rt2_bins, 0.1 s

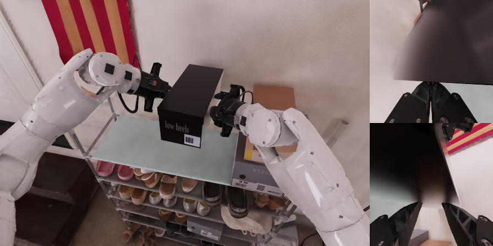R 612 49 466, 63 67 -40, 51 3 86, 42. L 606 190 471, 64 -47 -60, -70 -4 -72, 0. Camera 102 -42 859, 69 26 -68, 36 -93 0

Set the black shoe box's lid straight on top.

0 131 115 138 127 128 128 132 131 115 138 127 127 128 255
